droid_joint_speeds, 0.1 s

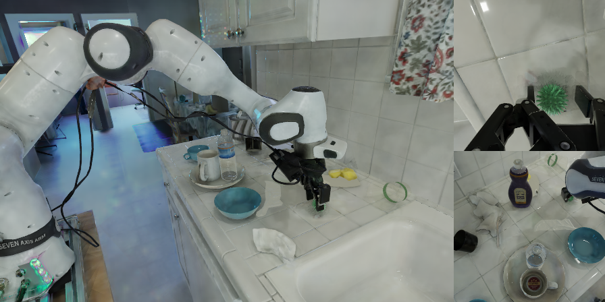R joints -9 47 -15 -84 16 138 -8, 707 -263 30, 13 -5 -99, 35 94 0, 55. Camera 165 -685 482, 47 80 -38, 85 -53 -7

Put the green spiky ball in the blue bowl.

[0.00, 0.01, 0.00, 0.01, 0.00, 0.00, 0.00, 0.38]
